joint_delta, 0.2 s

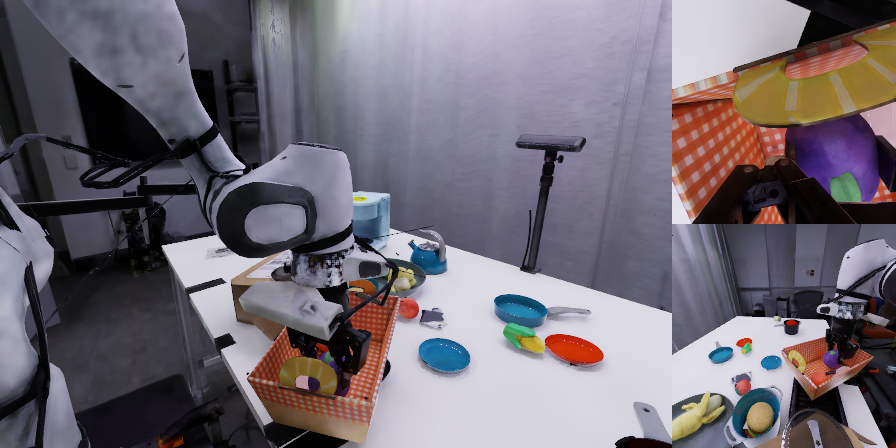R joints -9 -13 2 -165 2 153 -28, 347 -42 86, 0 1 -100, -34 94 1, 57. Camera 117 -400 446, 56 78 -27, 80 -59 -4

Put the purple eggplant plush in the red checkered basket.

R496505502503494501496460
